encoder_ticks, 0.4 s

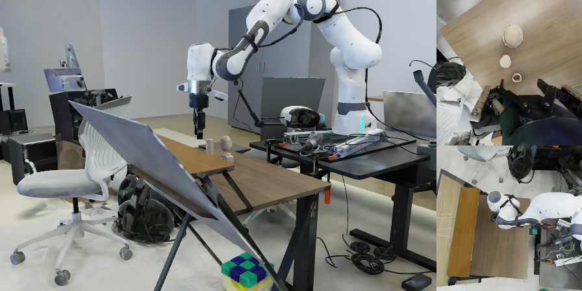R joints -12 42 0 -93 -1 137 11, 680 -141 109, 2 0 -100, 38 93 0, 89. Camera 1327 1075 391, -50 -83 -22, -86 52 0
1910,2526,2052,988,2037,3605,2173,89

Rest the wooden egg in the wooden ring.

1910,2338,2049,690,2035,3704,2173,68
